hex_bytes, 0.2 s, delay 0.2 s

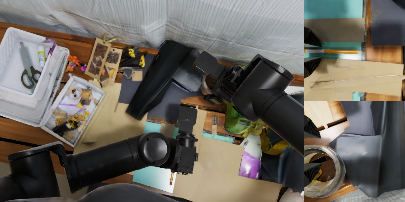R 191 961 228, -17 98 12, 54 -1 84, 46. L 78 1001 29, 0 100 0, 98 0 -18, 19. Camera 1021, 0 98 20, 100 0 0

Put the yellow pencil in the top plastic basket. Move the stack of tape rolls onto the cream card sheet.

7FB8028098137FB801CA87F480D7FC7F17F07D1FFF
